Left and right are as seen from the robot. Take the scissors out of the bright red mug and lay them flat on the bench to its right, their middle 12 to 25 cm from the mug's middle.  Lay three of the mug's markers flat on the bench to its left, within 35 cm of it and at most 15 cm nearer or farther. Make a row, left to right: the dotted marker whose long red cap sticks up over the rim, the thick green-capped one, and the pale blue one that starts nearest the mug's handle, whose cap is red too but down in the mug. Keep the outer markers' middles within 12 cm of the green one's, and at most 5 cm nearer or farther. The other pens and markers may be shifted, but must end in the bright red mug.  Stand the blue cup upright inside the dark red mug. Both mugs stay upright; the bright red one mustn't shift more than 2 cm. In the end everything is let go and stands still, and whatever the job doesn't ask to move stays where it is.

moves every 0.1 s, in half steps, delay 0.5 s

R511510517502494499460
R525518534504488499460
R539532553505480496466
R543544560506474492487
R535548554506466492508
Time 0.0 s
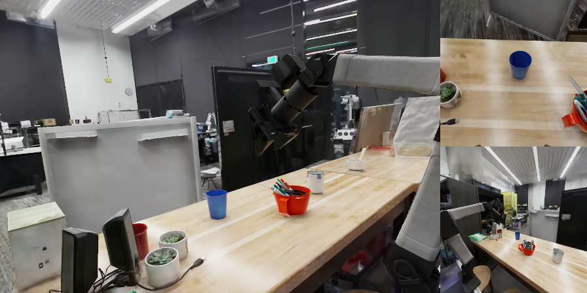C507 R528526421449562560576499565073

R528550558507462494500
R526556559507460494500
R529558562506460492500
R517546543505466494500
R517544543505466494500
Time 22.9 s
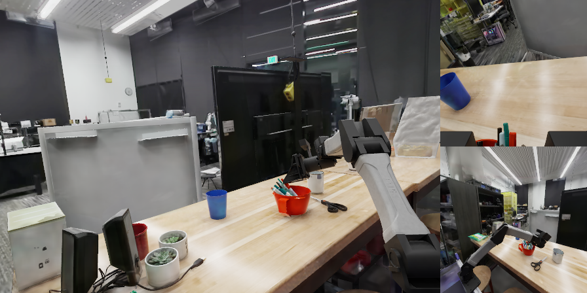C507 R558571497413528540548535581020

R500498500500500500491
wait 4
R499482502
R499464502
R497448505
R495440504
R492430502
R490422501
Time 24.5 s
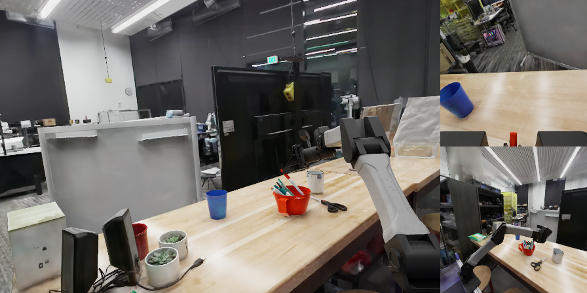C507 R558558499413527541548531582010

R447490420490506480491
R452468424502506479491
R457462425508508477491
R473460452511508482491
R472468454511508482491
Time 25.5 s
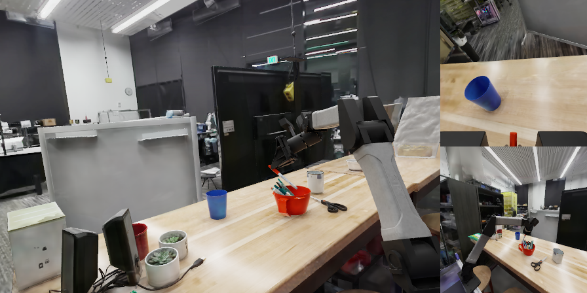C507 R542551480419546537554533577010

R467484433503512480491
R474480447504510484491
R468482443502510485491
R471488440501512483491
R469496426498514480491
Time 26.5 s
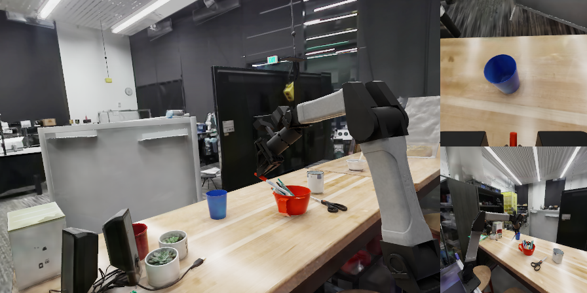C507 R525554457435565539565521573010

R482524455497512484491
R492536465499514484491
R492552467498516480491
R492540473500510485491
R486548481500510487491
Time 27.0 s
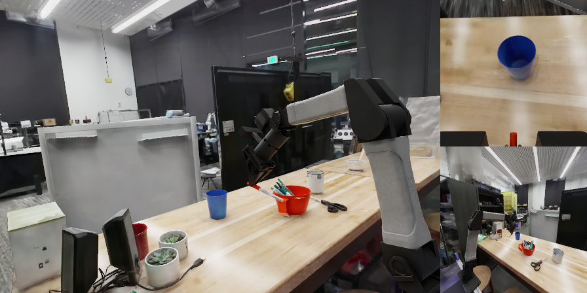C507 R516560445445575537568515572010

R487562491500510485491
R487586491497512482491
R488594487496512480491
R487582485497510482491
R492558494501508489491
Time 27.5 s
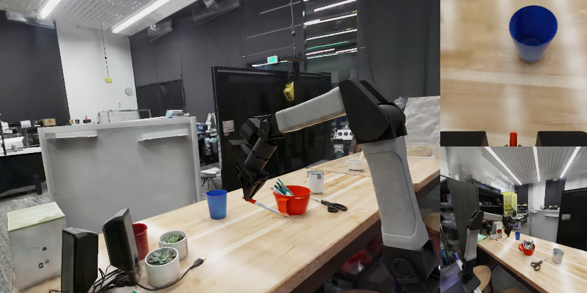C507 R513567438455581536572509569010

R493542504503508497491
R497534505504506501491
R497532505505506503491
R496524501
R494522502
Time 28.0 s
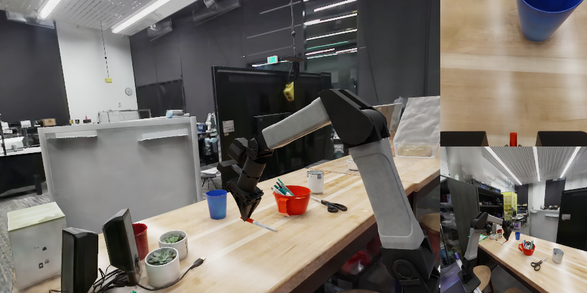C507 R511584435468588534575502566010

R494520502
R494522502
R498524499
R498524499
R498522499
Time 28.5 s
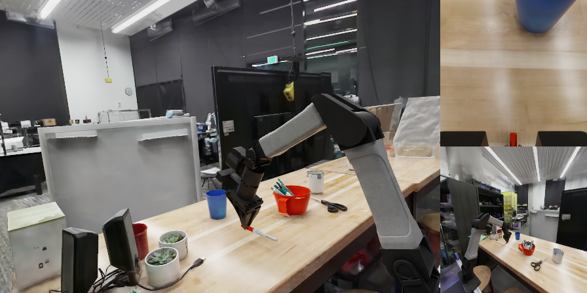C507 R511589436470588536577500564010

R496516499
R496510499
R498506499
R497506497
R499506496
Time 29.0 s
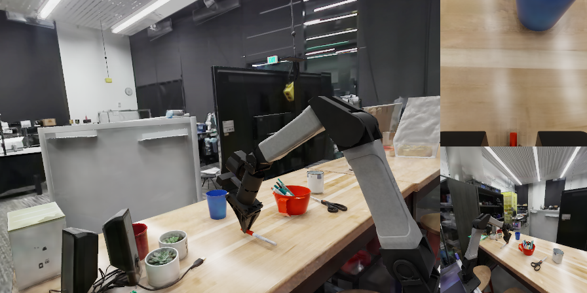C507 R511592436470588536577500564010

R499506496
R501504496
hold
R498496499
R498496501
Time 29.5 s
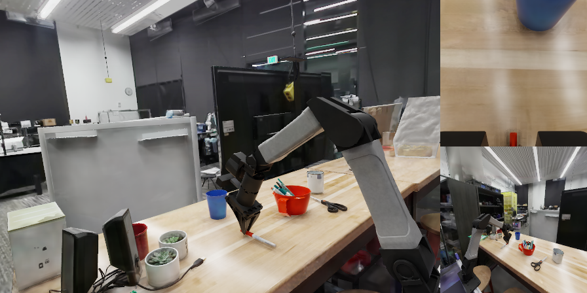C507 R510593436469588537577500564010

R498494501501500502515
R498492501501498502515
R498494501501498502514
R499492498
R498492499
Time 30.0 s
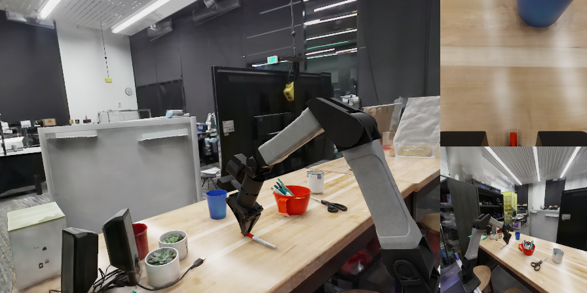C507 R511594436470588537577500564010

R498490499
R498490501
R500490500
R500490500
R500492500
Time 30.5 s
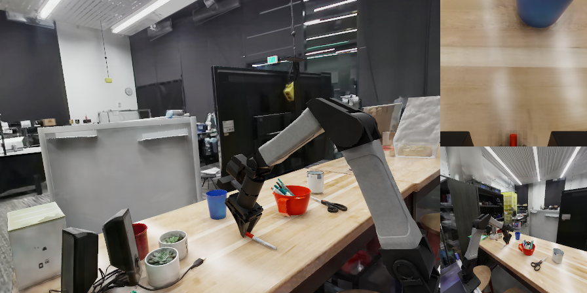C507 R511594436469588537577500563023

R500492500
R501492502
R499492502
R499492502
R497494505
R499496504
R499498502
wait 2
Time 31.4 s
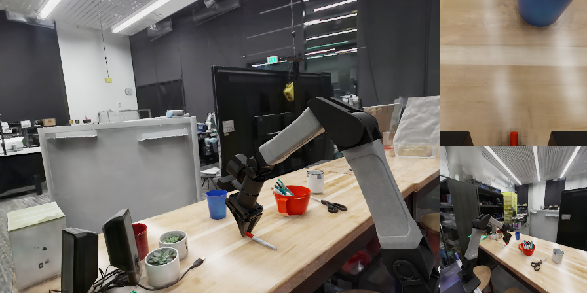C507 R511594435469588537577501564023

R506478498
R511456495
R526432511
R540420530503500503500
R562418554506502505500
R582428565505502503500
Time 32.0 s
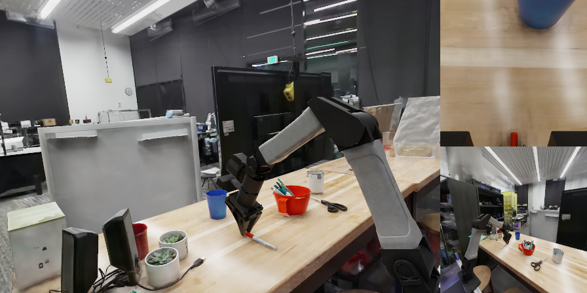C507 R511593436469588537577500564023

R590434569502500499500
R585438567502496499500
R574448557500492500500
R564466548498492501500
R558484541494492500500
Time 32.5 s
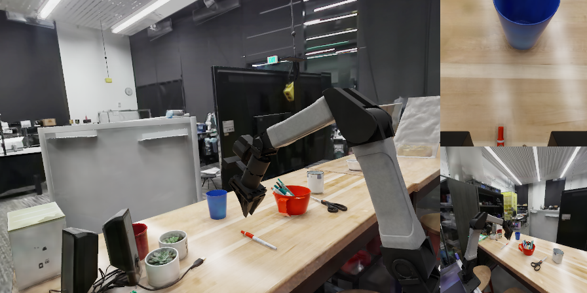C507 R518576444466584542578501563023

R554500542491492498500
R556512548491494498500
R557518550491494498500
R561524551491494498500
R560522555492494500500
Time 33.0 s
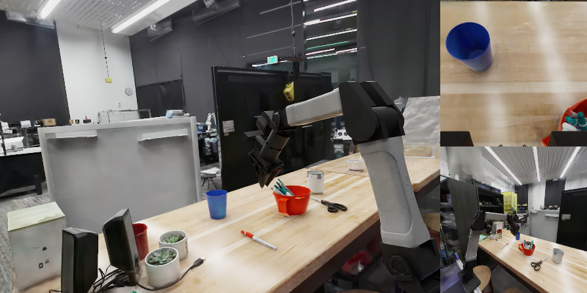C507 R533559459463579549579499562023

R559522558492494502500
R554528555492496502500
R545534547492496502500
R534540538490494501500
R526540530490494501500
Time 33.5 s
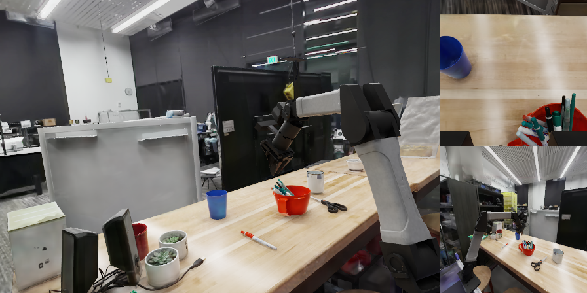C507 R545553470461577551578498562023

R517542522488496502500
R511550516488496502500
R504556513487498500500
R500560513487498500500
R500562515489500499500
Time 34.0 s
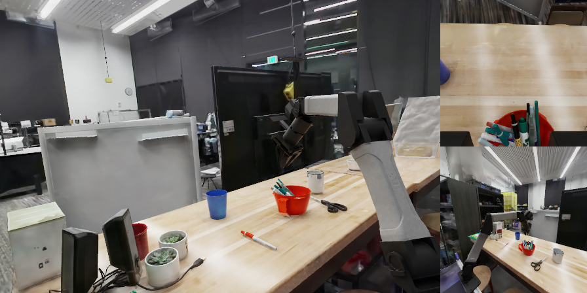C507 R555551481459574553578498563023

R501560516489500499500
R501558516492500500500
R500558521492500500500
R501554518494500500500
R501552516492500500500
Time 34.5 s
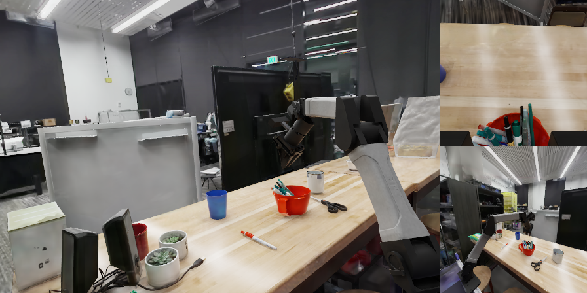C507 R556553483458575551577499564023

R502546514494500500500
R502546514494502500500
R504546513494502500500
R503546511494502500500
R502544508491502498500
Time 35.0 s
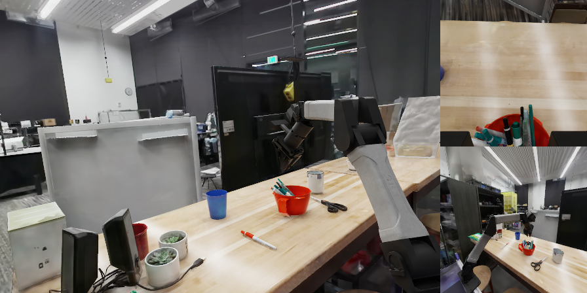C507 R556555484458575551576500564023

R503536503491502498500
R502520499
hold
R503490497
R503490497
R503490497
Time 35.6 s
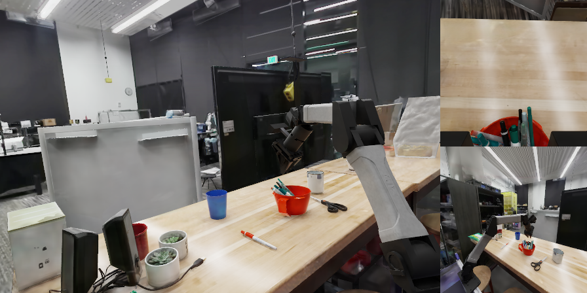C507 R556561486458576549577501564023

R501490498
R501490498
R501490498
R501490498
R501490498
R499490498
R499490498
R500490500
R500488500
R498490501
R498490501
